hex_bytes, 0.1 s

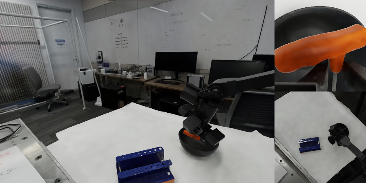R 237 366 502, -8 92 38, -49 -37 79, 11. Camera 475, -1 32 95, 100 3 0

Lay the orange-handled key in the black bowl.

8017F082E8037F7801FFF
